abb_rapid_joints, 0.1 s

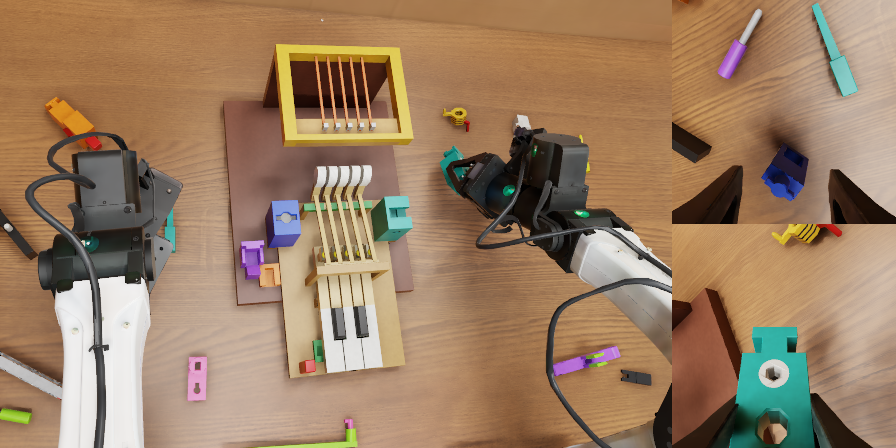R joints 3 104 59 -9 -13 39, 442 -188 83, 58 26 -77, -35 -77 -53, 35. L joints 6 87 60 -47 -3 31, 322 290 117, 29 8 -95, -40 -89 -19, 46. Camera 140 206 860, 27 -23 -93, -6 -97 23
T_ROB_R: MoveAbsJ [3.5,103.5,59.2,-9.2,-13.2,39.1], vmax, fine, tool0;
T_ROB_R: g_MoveTo 34.5;
T_ROB_L: MoveAbsJ [6.1,86.7,60.4,-46.6,-3.1,31.2], vmax, fine, tool0;
T_ROB_L: g_MoveTo 46.4;

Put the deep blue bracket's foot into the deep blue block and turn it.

T_ROB_R: MoveAbsJ [3.2,101.8,47.9,9.7,-4.3,19.7], vmax, fine, tool0;
T_ROB_R: g_MoveTo 0.0;
T_ROB_L: MoveAbsJ [10.5,93.7,72.5,-62.8,-1.1,56.5], vmax, fine, tool0;
T_ROB_L: g_MoveTo 47.1;
